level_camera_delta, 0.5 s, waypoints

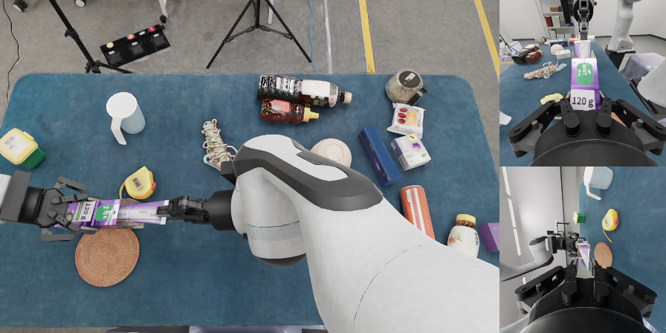R -153 641 151, -91 41 5, 41 91 -3, 26. L -335 716 164, 86 51 -5, -6 0 -100, 52. Camera 844, 1 93 36, 100 -1 0

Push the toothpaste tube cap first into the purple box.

R502505502500501498474 L500500500500500500460
